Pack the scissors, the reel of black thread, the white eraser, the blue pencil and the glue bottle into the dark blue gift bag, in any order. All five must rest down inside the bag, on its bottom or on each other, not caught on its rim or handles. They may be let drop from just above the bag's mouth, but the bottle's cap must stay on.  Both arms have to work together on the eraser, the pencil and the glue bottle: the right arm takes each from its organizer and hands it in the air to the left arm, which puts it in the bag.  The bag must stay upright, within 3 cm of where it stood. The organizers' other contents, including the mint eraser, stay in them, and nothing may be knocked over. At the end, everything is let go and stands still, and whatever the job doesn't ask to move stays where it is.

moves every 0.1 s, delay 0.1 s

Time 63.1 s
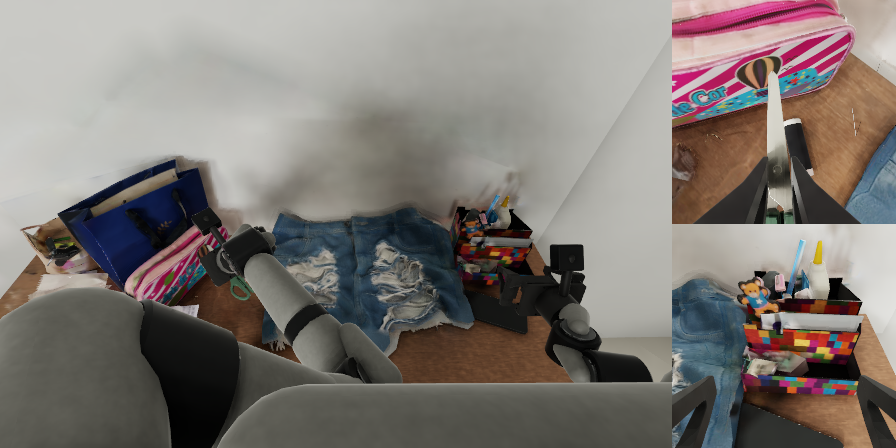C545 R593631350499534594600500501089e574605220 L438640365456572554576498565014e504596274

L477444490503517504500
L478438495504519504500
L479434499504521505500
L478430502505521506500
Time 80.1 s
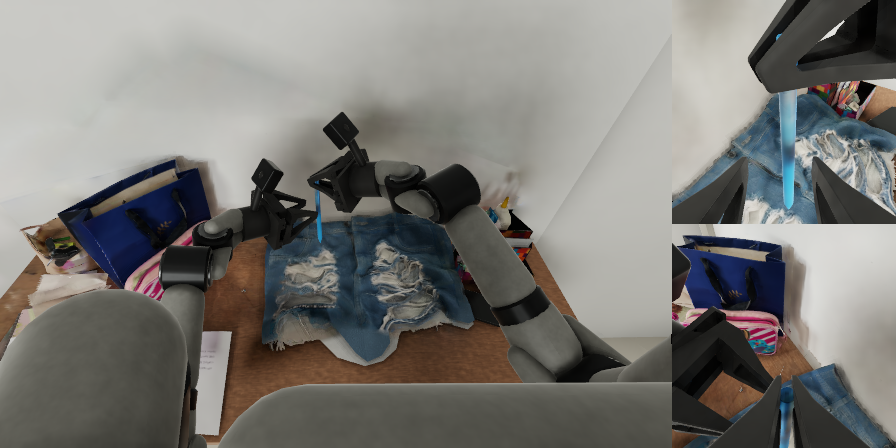C545 R490592370418536543547500588006e573596277 L492607368579526555557499418040e456606251

L506502510
L500499505
L496499503
L496500503
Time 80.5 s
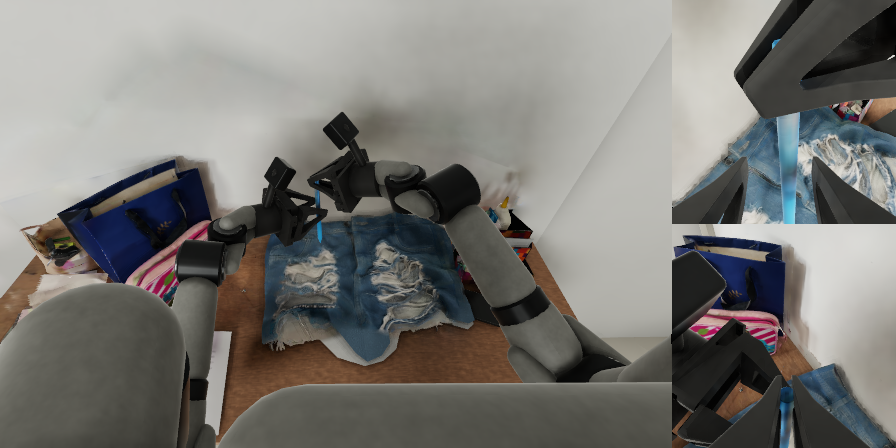C545 R490592370418536543547500588006e573596277 L494608370579526555558500418040e457606253

L496500503
L496500503
L498499502
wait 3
L500500500500500500460
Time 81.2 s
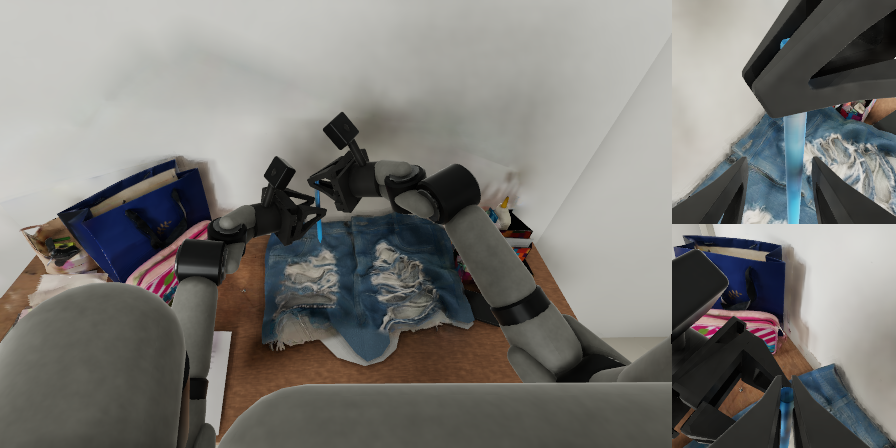C545 R490592370418536543547500588006e573596277 L494608371578527556558500419040e456605253

L500499500500500500460
L500499500500500500476
R499499499 L497499501500499500494
L497499501500499500494
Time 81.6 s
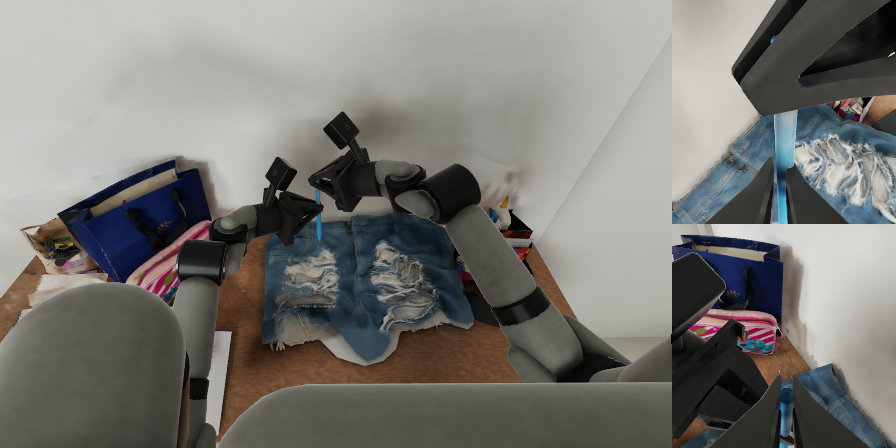C545 R490592370418536544547499588006e573596277 L495608370579526555557500418007e457605253

R499499499 L497499501500499500494
R499499498 L497499501
R499499498 L497499501
R499499499 L497499501
R499499499 L497499501
R499499499 L497499501
R499499499 L497499501
R499499499 L497499501
R499499499 L497499501
R499499499499500500540 L497499501
R499499498499500500540 L497499501
R499499499500500500534 L497499501
R499498499500500500514
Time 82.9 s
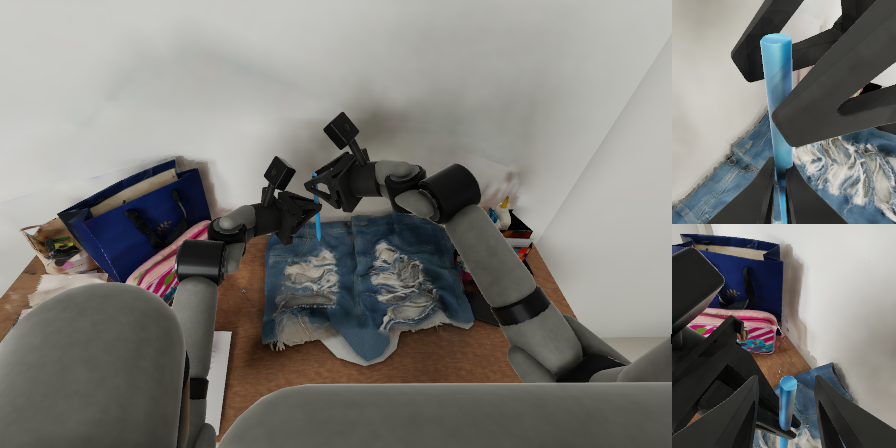C545 R490592370418537544547499588046e574596277 L494608371579526556558500419007e456605253

R508494494 L493495495
R517490489 L487490491
R535492489500503500500 L479483485
R548501489498506499500 L476482481
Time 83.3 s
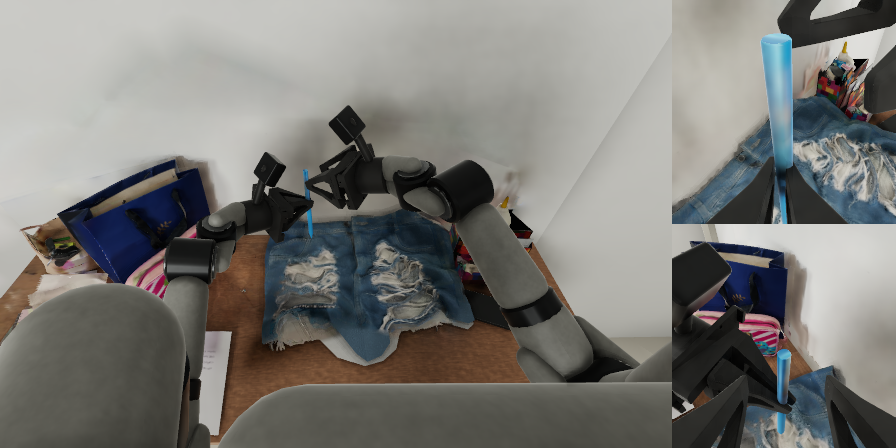C545 R494587367418535544547498588048e576596275 L489605370578526558559501420007e455605252

R556513495497511498500 L464480488499499501494
R559521501496514498500 L459478496499497500494
R563526504495517498500e515505471 L455476504500496500494
R564524505496518497500e513504473 L454475508501497500494e481488512
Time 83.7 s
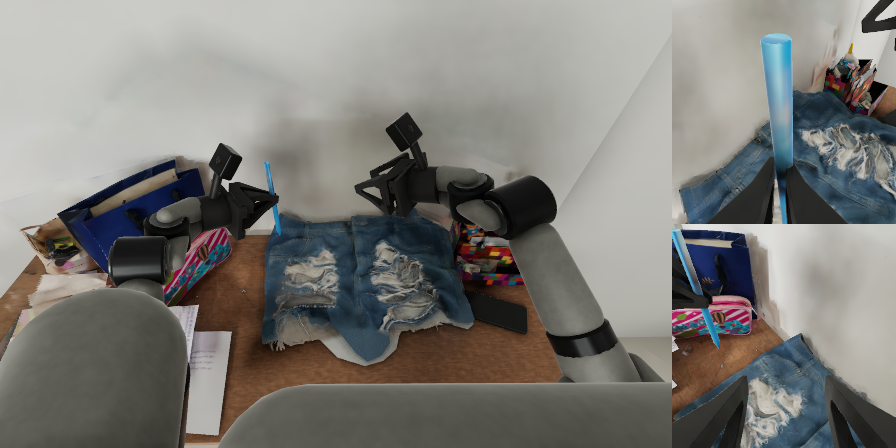C545 R520592368428538558563501577048e583599264 L470596367574527561564500423007e451603251

R563523505496517497500 L452476511500496500494e479486515
R562523505496517498500 L451478510499496501494
R562523505496518498500 L453476510500496500494
R561522505496518498500 L451475511500496500494
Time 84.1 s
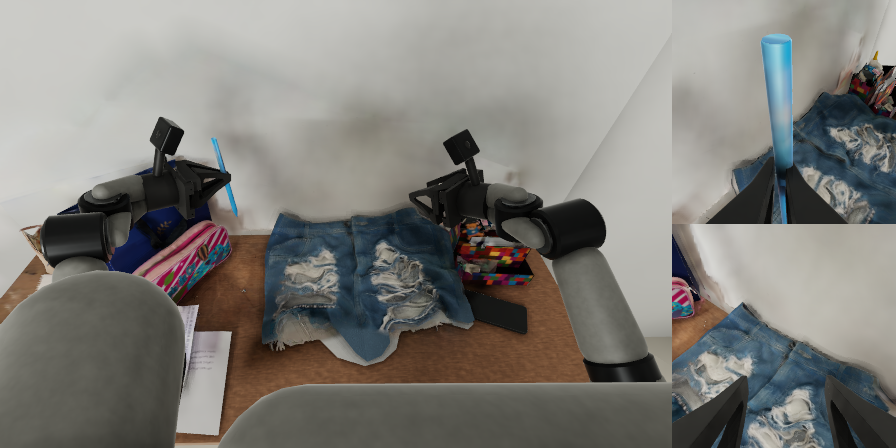C545 R547600371446543572581501559048e586601255 L448587371569527567570500428007e444599257

R562522506497518499500 L451476511500496500494
R563524506496518499500e501500491 L450475511500495500494
R562524506496518499500e502499495 L450479514500495500494
R561520507497517498500 L450482517500495500494
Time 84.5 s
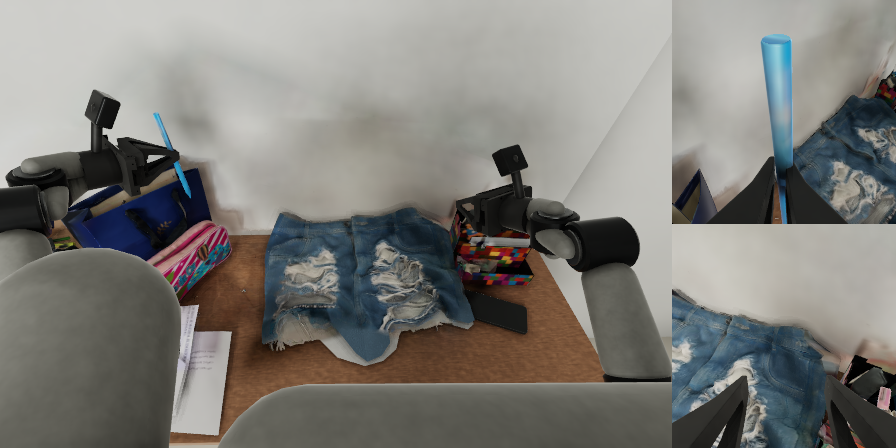C545 R572609374467548581593502537048e585602252 L427579376563527573576499435007e437591265

R556522510496516498500 L450488521501495501494
R550523513496515498500 L450491524501495502494
R543520518496514498500 L457501524500496501494
R536517521496512498500 L465508522500497501494
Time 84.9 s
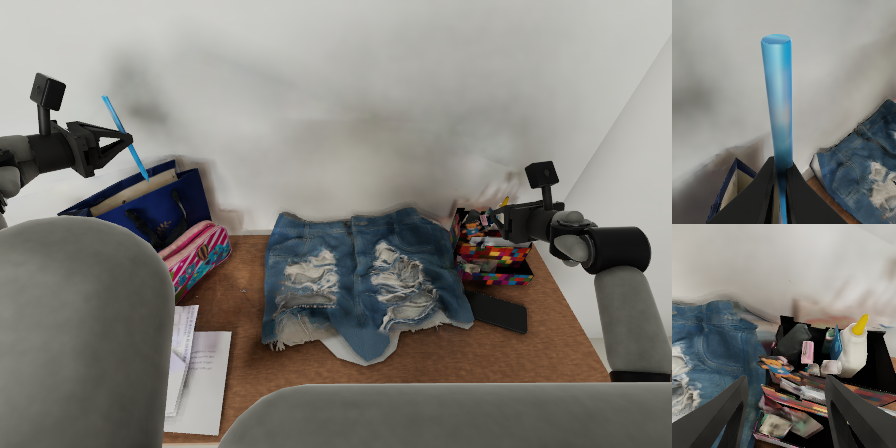C545 R590619377483554582598502519048e584602254 L407578384557526578581500441007e432582273

R530518522495511498500 L481518512
R525519523495510498500 L494523504
R517516521496507499500 L502523502
R515512518497506499500 L503524500
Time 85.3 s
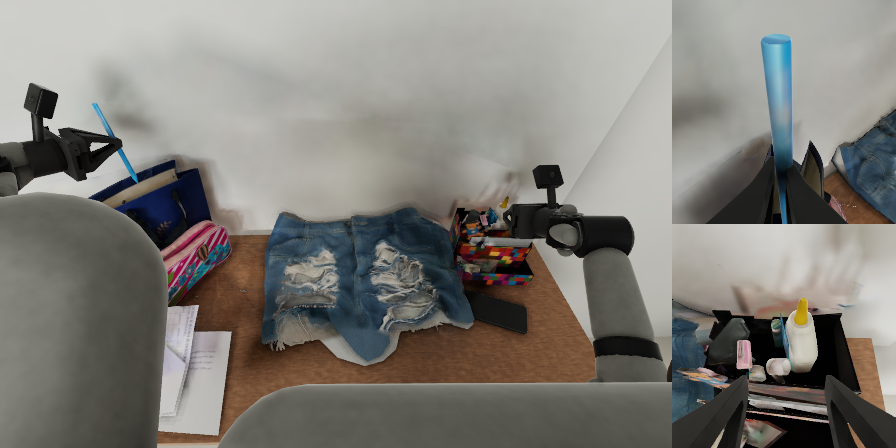C545 R603630386497561579600501503048e583600265 L399586388555526579582500443007e431576278

R510503510499504499500 L503513500
R503498505 L501505500
R501497502
R501496502 L502502500
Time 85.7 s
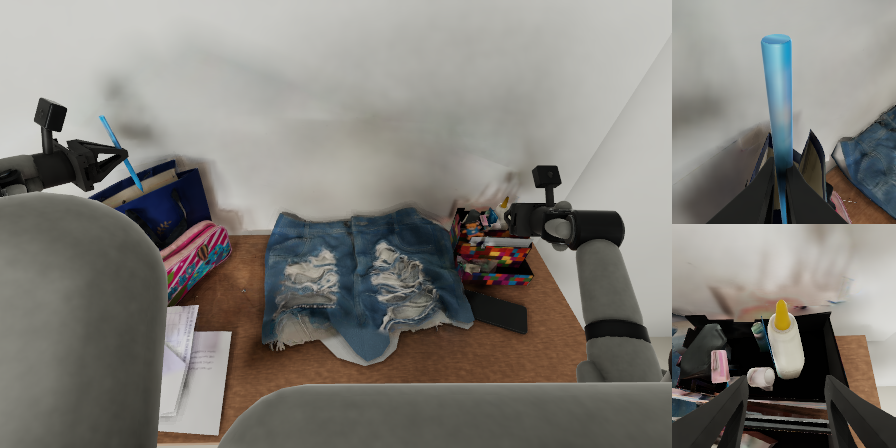C545 R605631388499563578600501500048e582598269 L400589389555526579582500443007e431576279

R501497502 L502501500
R502497501 L502501500
R501497501
R501498500
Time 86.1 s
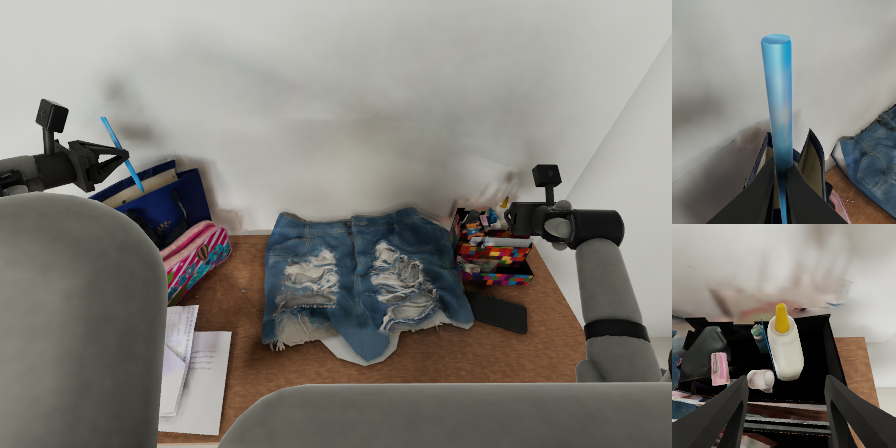C545 R606631388500562578600501500048e582598269 L400589389555526579582500443007e431576279

hold
hold
L500498500500500500540
L500499500500500500540
L501498500500500500540
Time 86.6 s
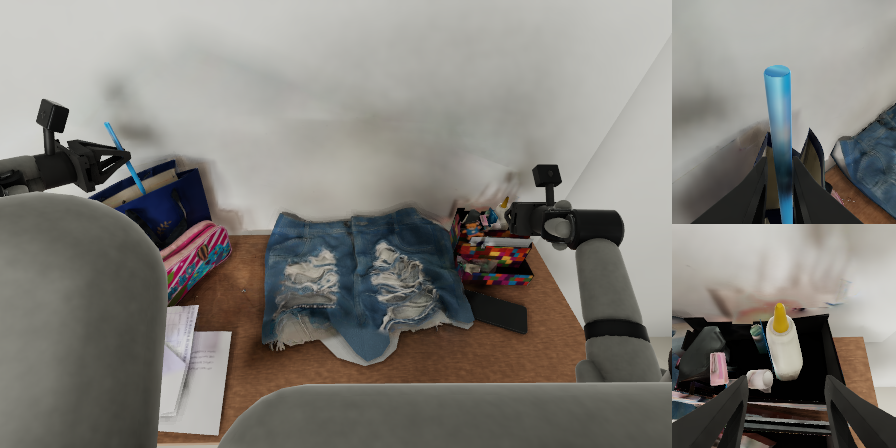C545 R606631388500562578600500500048e582598269 L400589389555526579582500442036e431576279

L501498500500500500520
L510495496500502500507
L519494490500505499500
R499503508 L535491481500510499500
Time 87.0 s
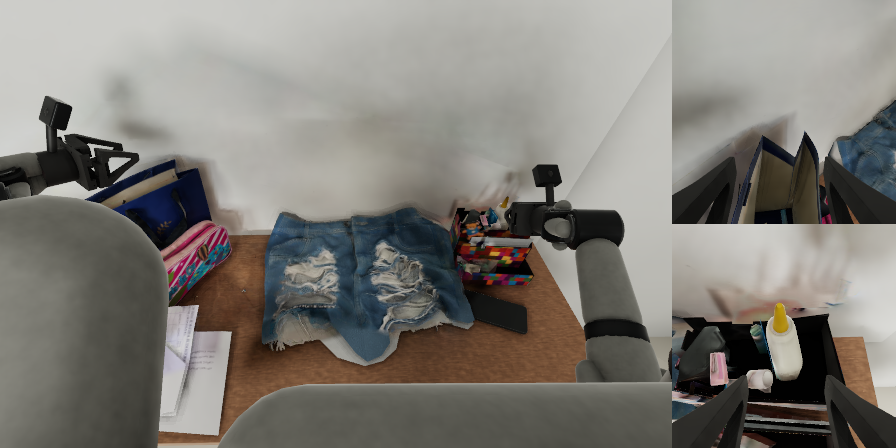C545 R606631388500562578600500500048e582598270 L404587388558527577580502440055e432579276

R497508515 L546488474500513499500
R496511518 L557492473500515499500
R497511518 L561498474499516498500e500515474
R499509515 L563507480499515498500e500512477
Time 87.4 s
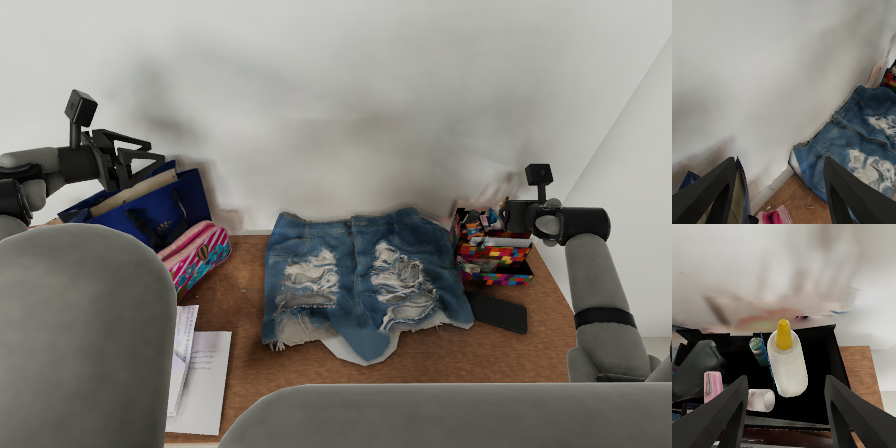C545 R605634394500562578600500500048e581596274 L423583379571526566568502427055e433586269

R498507513 L563515485499514500500
R498507512 L562518488499513499500
R499508511 L563519490499513499500
R499508511 L562518491500513500500
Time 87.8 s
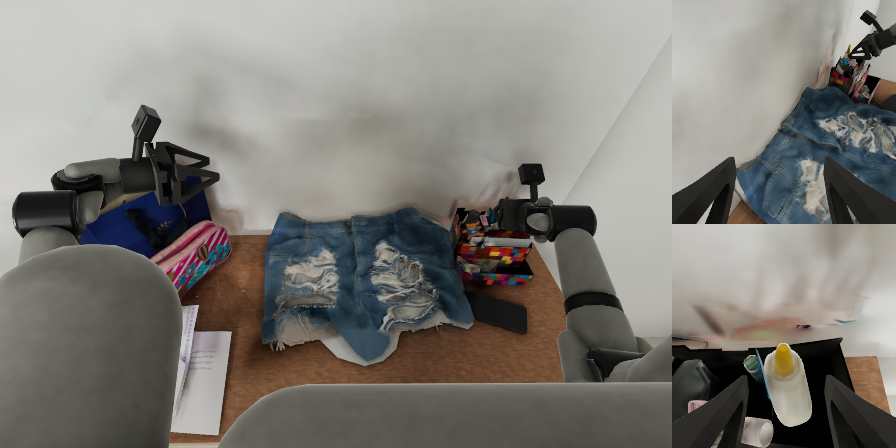C545 R605638399500562579600500499048e580593280 L450589374583527549551500414055e435591263

R499507511 L561517491501513500500e504503498
R499504507 L561517492501512499500e504502500
R498500503 L561517491500512500500
L556514492500512500500
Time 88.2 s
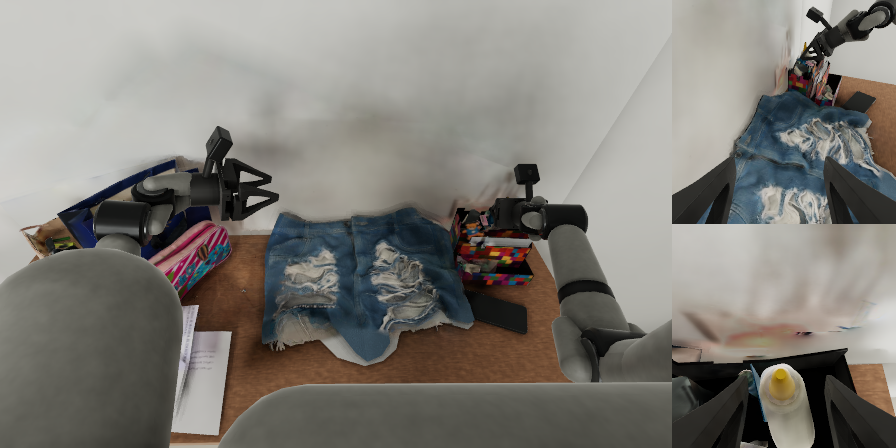C545 R605640402501562579600500499048e579590284 L479600370591527531532499405055e439593264

R499501499 L554512494501511499500
R499501499 L539506498501508499500
R499501499 L526505499500505500500
L510502501
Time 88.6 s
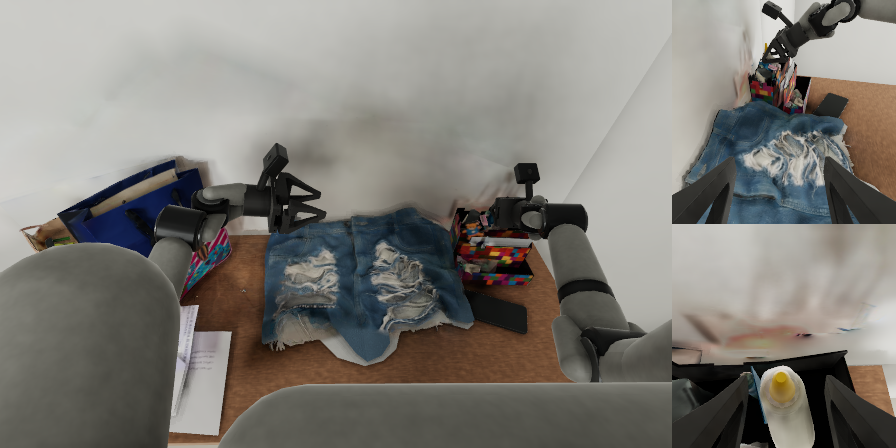C545 R605640402501562579600500499048e579590284 L497605367595526518519499402055e442594266

L502499502
L499499502
L499499501
L499499501
L499498501
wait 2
R500500500500500499460
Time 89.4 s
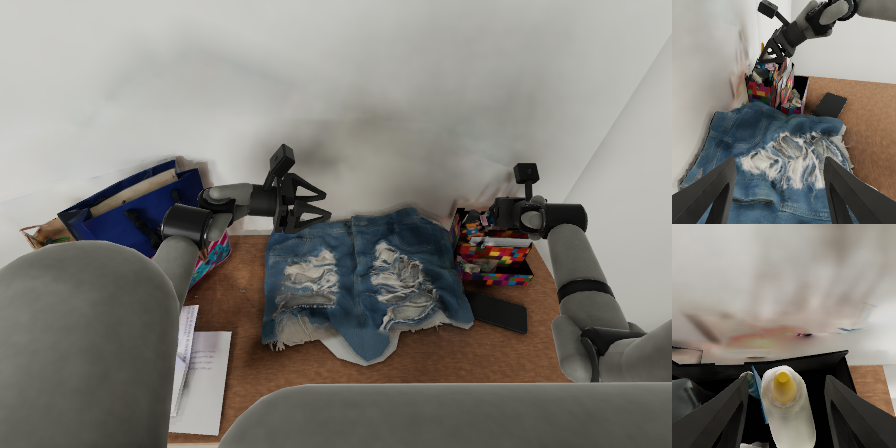C545 R605640402500562579600500499048e579590284 L498605367595526518519499402055e443594267

R500500500500500499460
R500501499499500500466
R501500499499500500473
R501500500500500500473
